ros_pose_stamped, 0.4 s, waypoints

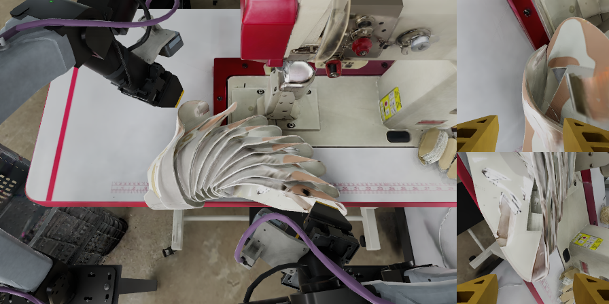R 90 -130 186, 72 -9 -68, 63 -33 70, 46. L 334 111 164, 11 -44 -89, -50 -80 33, 41. Camera 4 -5 697, 37 0 -93, 0 -100 0
right_pose: {position: {x: 0.0897, y: -0.1299, z: 0.1861}, orientation: {x: 0.760, y: 0.515, z: 0.299, w: 0.261}}
right_gripper: {position: 0.0458}
left_pose: {position: {x: 0.3339, y: 0.1114, z: 0.1643}, orientation: {x: 0.942, y: -0.243, z: 0.111, w: 0.204}}
left_gripper: {position: 0.0407}

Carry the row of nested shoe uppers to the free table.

right_pose: {position: {x: 0.0934, y: -0.1350, z: 0.1894}, orientation: {x: 0.740, y: 0.525, z: 0.305, w: 0.290}}
right_gripper: {position: 0.0451}
left_pose: {position: {x: 0.3314, y: 0.1036, z: 0.1615}, orientation: {x: 0.936, y: -0.256, z: 0.102, w: 0.219}}
left_gripper: {position: 0.0397}
